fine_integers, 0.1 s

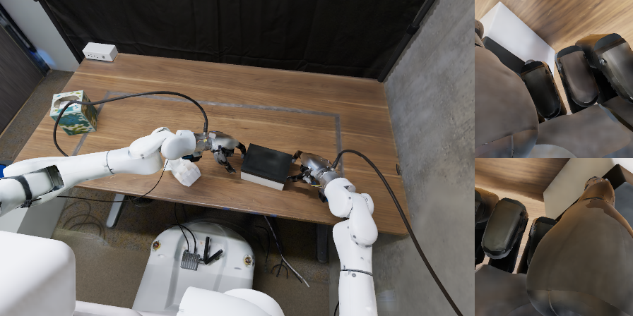R 468 -340 73, 7 40 -91, -99 17 0, 58, tips -26 -134 242, -25 -204 243, -3 -143 149, 20 -139 146, 38 -146 136. L 463 -143 77, -22 -39 -89, 96 -25 -13, 58, tips -26 129 243, -27 198 243, -4 148 150, 15 150 144, 34 154 132. Camera 31 -214 876, 50 8 -87, 16 -99 0
46838,-34023,7288,-18003,21405,3849,5762,-2564,-13418,24240,-2485,-20383,24294,-300,-14310,14894,2025,-13949,14606,3782,-14556,13641,46324,-14250,7668,22704,18083,-6393,5788,-2568,12912,24293,-2656,19843,24349,-437,14830,14959,1494,14986,14393,3362,15382,13231

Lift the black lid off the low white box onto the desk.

43940,-31865,7455,-17835,21362,3861,5959,-2561,-13427,24239,-2485,-20382,24294,-300,-14309,14894,2025,-13949,14606,3782,-14556,13641,43084,-14059,7682,23171,17504,-6647,6008,-2565,12921,24292,-2656,19842,24349,-437,14829,14960,1494,14986,14393,3362,15382,13231
